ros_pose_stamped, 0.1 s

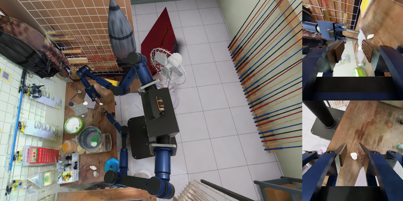R 434 -332 103, -18 46 -87, 95 32 -3, 26. L 383 -230 145, 49 -83 -25, -20 16 -97, 40. Camera 47 254 1516, -7 -34 -94, -98 19 0
right_pose: {position: {x: 0.4336, y: -0.3316, z: 0.1031}, orientation: {x: -0.566, y: -0.783, z: -0.139, w: 0.218}}
right_gripper: {position: 0.0256}
left_pose: {position: {x: 0.3829, y: -0.2299, z: 0.1446}, orientation: {x: -0.243, y: 0.751, z: -0.599, w: 0.135}}
left_gripper: {position: 0.0398}

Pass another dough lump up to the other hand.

right_pose: {position: {x: 0.4316, y: -0.3288, z: 0.1045}, orientation: {x: -0.560, y: -0.787, z: -0.138, w: 0.220}}
right_gripper: {position: 0.0244}
left_pose: {position: {x: 0.3834, y: -0.2364, z: 0.1444}, orientation: {x: -0.235, y: 0.753, z: -0.599, w: 0.136}}
left_gripper: {position: 0.0393}
